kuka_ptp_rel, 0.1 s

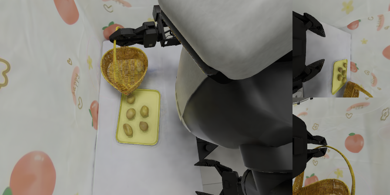R joints 76 -27 -6 -153 -106 -17 25, 291 -264 349, 99 9 8, 8 -2 -100, 9. L joints 96 19 2 -120 9 -35 5, 27 263 115, 80 -12 -58, -14 -99 1, 92. Camera 207 134 808, -3 -32 -95, -99 10 0

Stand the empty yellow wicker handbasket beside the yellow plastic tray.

R: PTP_REL {A1 -1.23, A2 -1.46, A3 1.63, A4 -0.60, A5 1.53, A6 1.80, A7 -1.43}
R: GRIP(0.5)
